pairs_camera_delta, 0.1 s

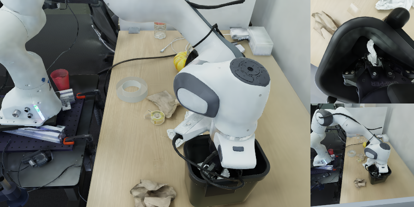R 162 193 664, -1 72 69, 73 -47 49, 32. Camera 656, 0 -72 -69

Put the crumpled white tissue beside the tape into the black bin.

position x=+2 y=+3 z=+2 rotation rx=-0.1 ry=+0.2 rz=-0.2 grip=-32
